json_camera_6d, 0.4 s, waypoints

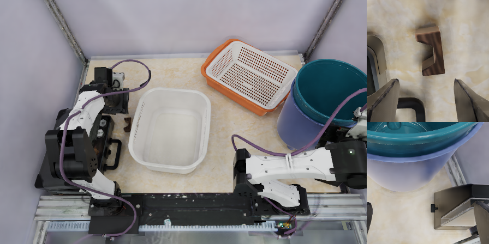R 454 52 700, 37 -54 76, 93 21 -30, 87. L -259 -44 1005, 9 5 100, 100 3 -9, 48. Camera 968, -4 -48 -88
{"right": {"position": [0.454, 0.052, 0.700], "rotation": [0.001, -0.813, -0.583, 0.931, 0.214, -0.296], "gripper": 0.087}, "left": {"position": [-0.259, -0.044, 1.005], "rotation": [0.036, -0.998, 0.045, 0.996, 0.031, -0.088], "gripper": 0.048}}

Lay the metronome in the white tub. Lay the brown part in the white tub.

{"right": {"position": [0.506, 0.067, 0.710], "rotation": [0.005, -0.746, -0.666, 0.917, 0.269, -0.294], "gripper": 0.087}, "left": {"position": [-0.260, -0.046, 1.017], "rotation": [0.012, -1.000, 0.029, 0.998, 0.010, -0.056], "gripper": 0.047}}
